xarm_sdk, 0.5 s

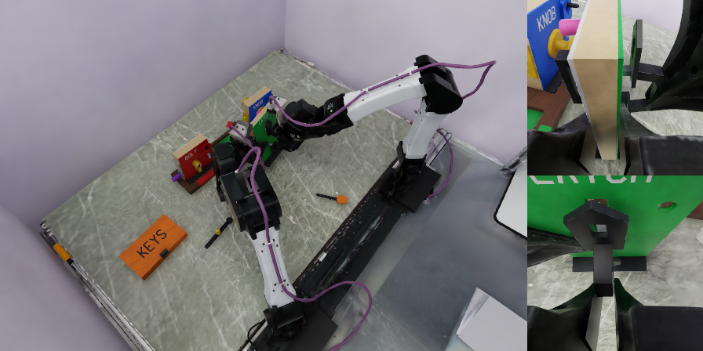R 351 -84 102, 73 9 -67, 14 -99 2, 13. L 400 -50 102, 14 -99 -1, -97 -14 22, 20. Camera -47 446 939, 36 -41 -84, -75 -67 0
right.set_servo_cartesian([350.6, -83.6, 101.8, 178.6, -47.7, 9.2])
right.set_gripper_position(122)
left.set_servo_cartesian([399.5, -50.4, 101.8, 92.0, -77.5, 6.1])
left.set_gripper_position(188)

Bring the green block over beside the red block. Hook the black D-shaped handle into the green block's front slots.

right.set_servo_cartesian([364.6, -81.4, 98.3, 178.5, -47.7, 9.4])
right.set_gripper_position(72)
left.set_servo_cartesian([399.5, -50.4, 100.1, 92.4, -77.4, 6.0])
left.set_gripper_position(0)
